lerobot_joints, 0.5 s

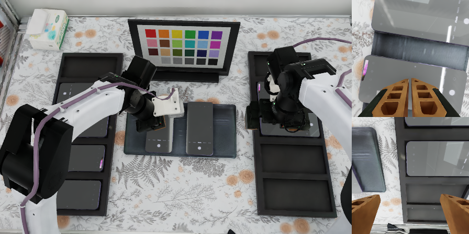R joints 13 104 80 -65 -1 13, 326 -227 97, 0 2 -100, -2 -100 -2, 91. L joints -26 118 80 -38 19 54, 366 64 32, 6 -41 -91, -99 -15 0, 3. Camera -6 -3 863, 42 3 -91, 2 -100 -2
{"right_j1.pos": 12.9, "right_j2.pos": 103.9, "right_j3.pos": 79.7, "right_j4.pos": -65.0, "right_j5.pos": -1.3, "right_j6.pos": 13.3, "right_grip.pos": 93, "left_j1.pos": -26.4, "left_j2.pos": 118.3, "left_j3.pos": 80.5, "left_j4.pos": -37.6, "left_j5.pos": 19.2, "left_j6.pos": 53.7, "left_grip.pos": 3}

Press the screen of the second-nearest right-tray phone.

{"right_j1.pos": 12.9, "right_j2.pos": 103.9, "right_j3.pos": 79.7, "right_j4.pos": -65.0, "right_j5.pos": -1.3, "right_j6.pos": 13.3, "right_grip.pos": 94, "left_j1.pos": -32.4, "left_j2.pos": 118.9, "left_j3.pos": 90.3, "left_j4.pos": -45.3, "left_j5.pos": 17.4, "left_j6.pos": 47.5, "left_grip.pos": 2}
